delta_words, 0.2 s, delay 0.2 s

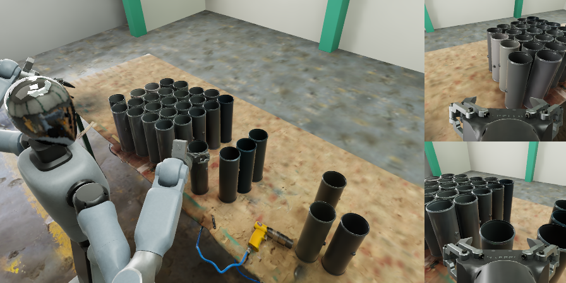R -73 784 871, 18 47 87, 98 0 -20, 103. L -720 777 1319, 79 56 24, 28 1 -96, 103. Camera 1080, 0 64 76, 100 0 0

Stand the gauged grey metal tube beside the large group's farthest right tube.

R right 5 down 32 away 40 tipaway 0
